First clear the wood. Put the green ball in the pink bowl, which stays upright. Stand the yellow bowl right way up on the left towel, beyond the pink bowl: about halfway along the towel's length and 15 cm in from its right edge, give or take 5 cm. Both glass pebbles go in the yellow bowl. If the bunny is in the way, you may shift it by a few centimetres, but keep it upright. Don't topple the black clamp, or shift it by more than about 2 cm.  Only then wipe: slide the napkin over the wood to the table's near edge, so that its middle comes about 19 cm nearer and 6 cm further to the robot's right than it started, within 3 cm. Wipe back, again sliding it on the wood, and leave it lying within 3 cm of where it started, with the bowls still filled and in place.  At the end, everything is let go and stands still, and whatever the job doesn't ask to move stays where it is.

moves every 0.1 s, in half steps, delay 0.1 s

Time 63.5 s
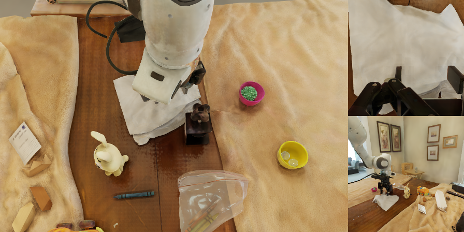C563 R499628329495598518594499535067e471490408

R497520508
R497508508
R497506508
R497506508
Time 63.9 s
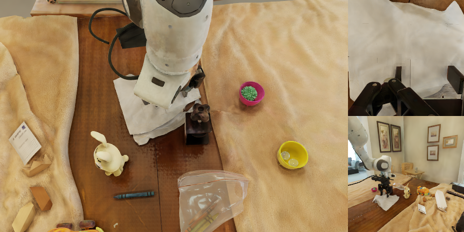C563 R499631329495598518594499535067e471492406

R497506508
R497506508
R497504508498500499460
R497504508501500498460
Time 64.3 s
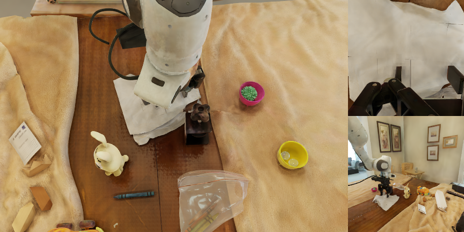C563 R499631329495598517594499535066e471492406

R496502509501500498460
R494504511503500500460
R492506511503500500460
R492508511503500500460
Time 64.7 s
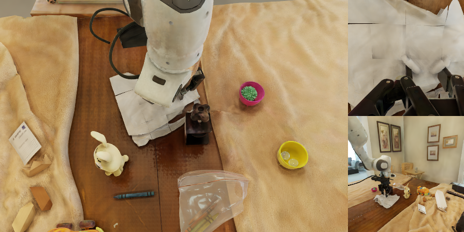C563 R500631329496599516593498536042e471491406

R492506511503500500460
R492506511503500500460
R492506511
R492506511
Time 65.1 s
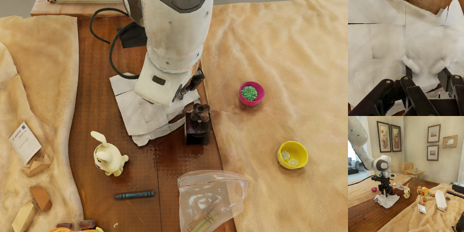C563 R500631329496599516593498535042e471491406

R492506511
R492506511
R492506511
R492506511
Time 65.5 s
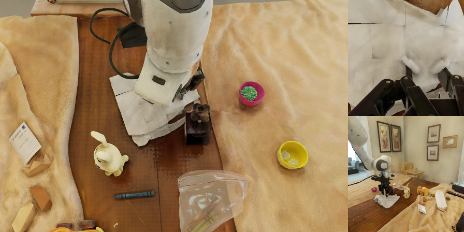C563 R500631329496599516593498535042e471491407

R492506511
R492506511
R492506511
R492506511
R492506511
R492506511
R492506511
R492506511
R485508536
R477508560
R470508590
R461508618
R455510639507500500490
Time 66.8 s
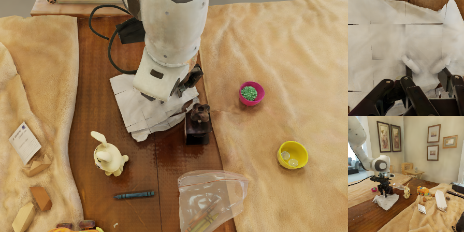C563 R499630332496599514593499536042e470489409

R454510648509500502490
R453508652509500502490
R453508652507500500490
R456508652507502500490
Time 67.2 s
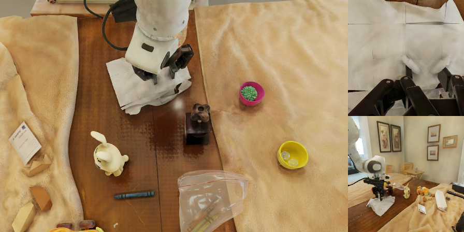C563 R494630346496599514593499536042e468484417

R456508652507502500490
R457508650507502500490
R461508648507502500490
R465508636507502500490
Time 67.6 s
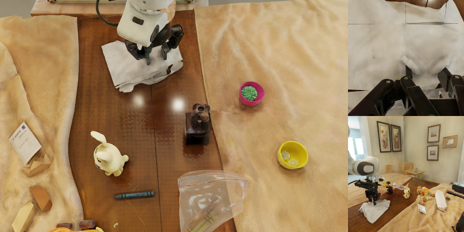C563 R489630361495599514593499536042e465479427

R468508626507502500490
R474508604507502500490
R479508584508502499490
R486508565508502499490
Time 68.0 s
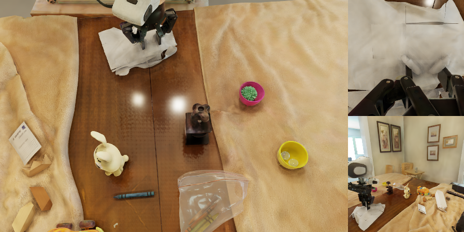C563 R486630373495599514593500536042e463476435

R491508548508502499490
R494508538506502499490
R495506534506500499490
R496506532506500499490
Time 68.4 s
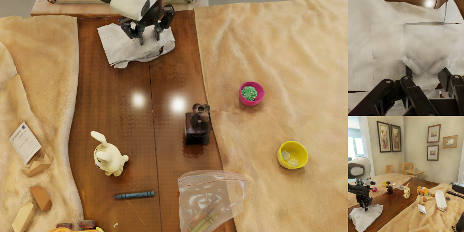C563 R485631376495599514593499536042e463475437

R496506532506500499490
R496506532507500500490
R496506532507502500490
R497506530507502500490
R504506505507502500490
R512506481507502500490
R523506450507502500490
R533506420507502500490
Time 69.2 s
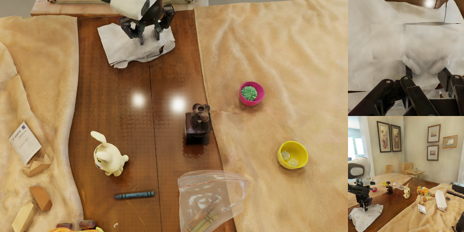C563 R485631376495599514593499536042e463476436

R541508393506502499490
R542508384507500500490
R544508383507500500490
R542508381507500500490
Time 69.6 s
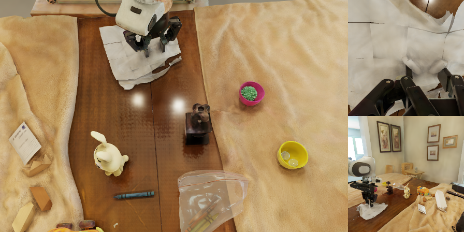C563 R489630364496599514593499536042e465478429

R542508381509500502490
R539508382509500502490
R539510382509500502490
R539510382507502500490
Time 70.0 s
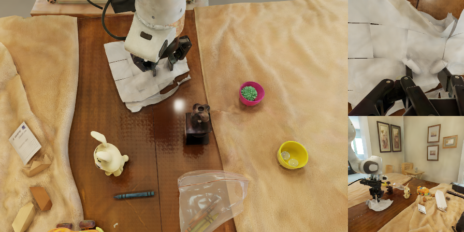C563 R494630350496599514593499536042e468482420

R535510394507502500490
R532510404507502500490
R525510426507500500490
R519510444507500500490
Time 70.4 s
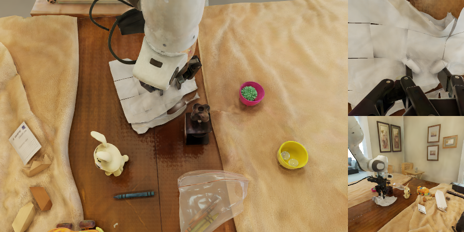C563 R499630336496599515593499536042e470488411

R513510462
R508510476
R508510483
R505510486
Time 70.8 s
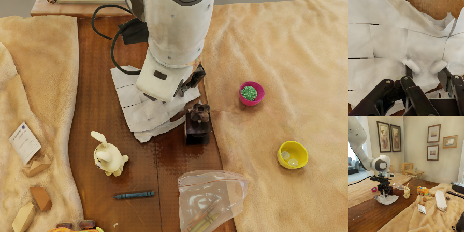C563 R500630330496599515593499536042e471491407

R506508489
R506508489
R506508489
R506508489
R506508489504500501520
R506508489504500501520
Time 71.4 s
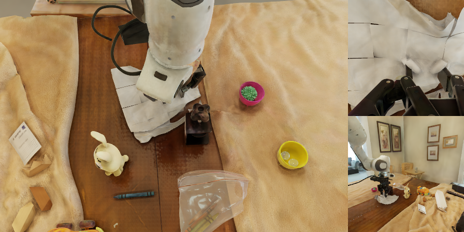C563 R500631330496599515593499536042e471491407

R506508489504500501520
R506508489504500501514
R506502492503502500505
R502500497
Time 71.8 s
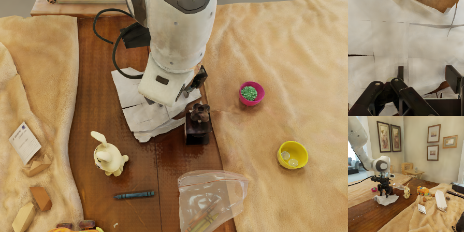C563 R501632329495599516593499536062e472492406

hold
hold
hold
hold
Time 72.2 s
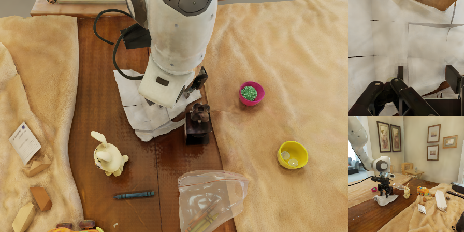C563 R501632329495599516594499535062e472492406

hold
hold
R500466500
R500434500
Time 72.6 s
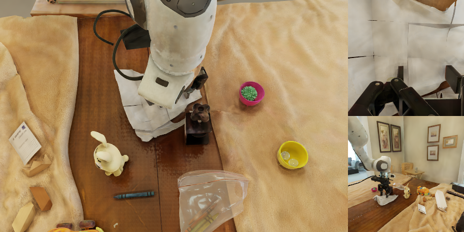C563 R501632329496599517594498535062e471492405

R497384508
R494342518
R491332528
R489338537
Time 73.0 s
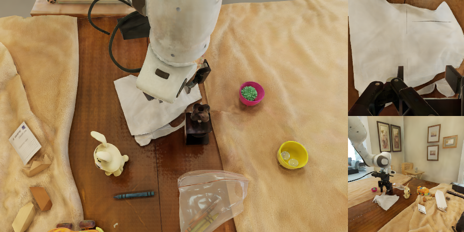C563 R501621328495598517594499535062e470489409

R491380538
R494420538
R496456535
R497478533
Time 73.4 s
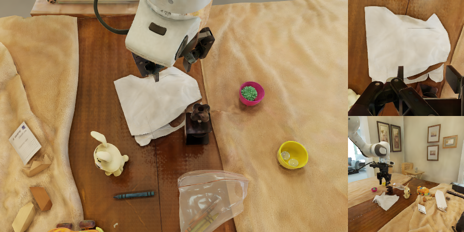C563 R500604329494599516594500535062e468483418

R499486532
R498486529
R500484527
R499484524
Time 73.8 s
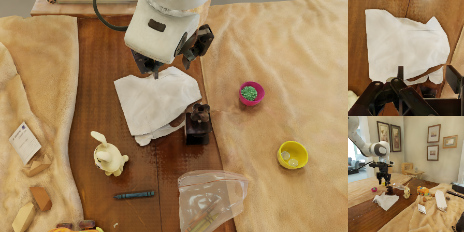C563 R500604330494598517594500535062e467482419

R500484520
R499490512
R499496504
hold
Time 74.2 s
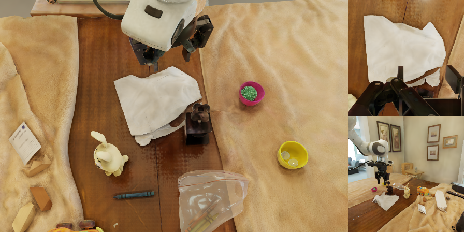C563 R500601333495598517594499534062e466481422

R501504496
R502506494
R502504494
R502504494
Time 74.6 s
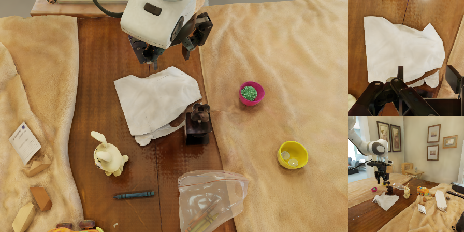C563 R500601333495598517594498535062e466481423

R502504494
R502504494
R502504494
R502504494
R502504494
R500502493
R502500491
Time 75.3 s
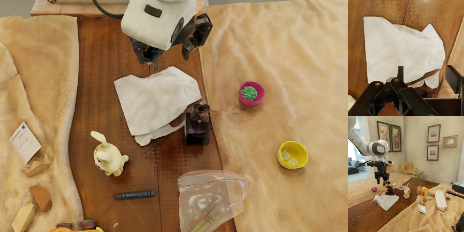C563 R500602334495598517594498535062e466481423

R502498491
R502498494
hold
hold
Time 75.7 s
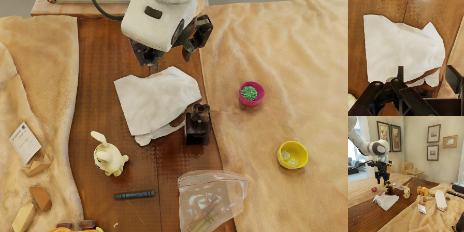C563 R500601333496598517594498535062e466481422

hold
hold
hold
hold
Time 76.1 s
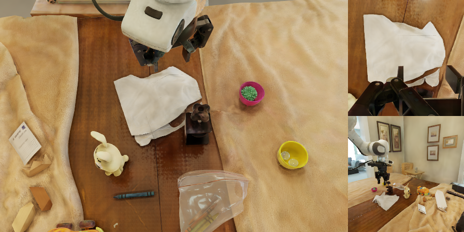C563 R500601333496598517594498535062e466481422

hold
hold
hold
hold
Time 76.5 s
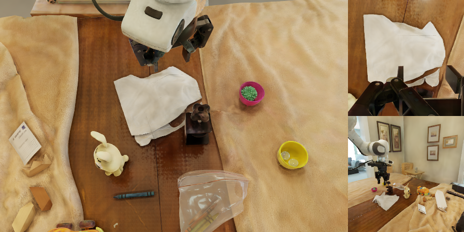C563 R500601333496598517594498535062e466481422

hold
hold
hold
hold
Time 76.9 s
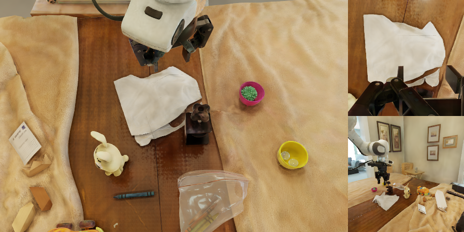C563 R500601333496598517594498535062e466481422

done
